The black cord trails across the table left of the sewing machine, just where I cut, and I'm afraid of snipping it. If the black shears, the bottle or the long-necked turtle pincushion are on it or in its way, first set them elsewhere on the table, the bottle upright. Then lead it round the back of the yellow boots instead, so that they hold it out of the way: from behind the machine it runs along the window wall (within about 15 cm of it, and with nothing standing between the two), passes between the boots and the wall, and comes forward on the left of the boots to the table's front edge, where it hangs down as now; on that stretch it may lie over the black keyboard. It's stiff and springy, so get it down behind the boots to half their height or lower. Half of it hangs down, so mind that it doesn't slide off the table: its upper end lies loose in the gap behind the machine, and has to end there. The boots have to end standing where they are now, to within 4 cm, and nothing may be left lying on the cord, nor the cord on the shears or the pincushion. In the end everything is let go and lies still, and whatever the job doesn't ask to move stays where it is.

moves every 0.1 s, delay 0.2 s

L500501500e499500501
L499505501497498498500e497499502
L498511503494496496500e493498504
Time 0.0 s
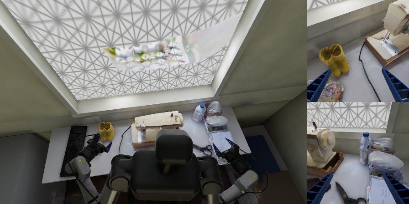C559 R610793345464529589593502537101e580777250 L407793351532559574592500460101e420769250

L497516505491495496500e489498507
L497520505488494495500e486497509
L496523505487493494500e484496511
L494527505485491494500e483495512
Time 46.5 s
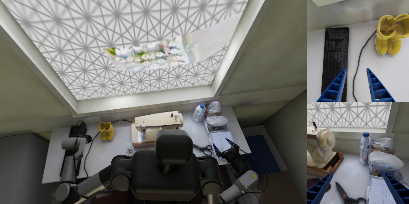C559 R610793345464529589593502537101e580777250 L366803358481587546598518507040e391737263

hold
hold
hold
hold
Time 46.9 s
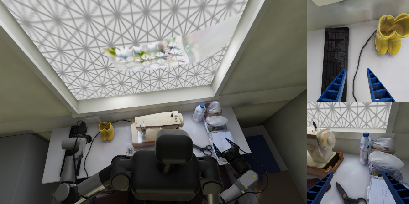C559 R610793345464529589593502537101e580777250 L366803358481587546598518507040e391737263

done
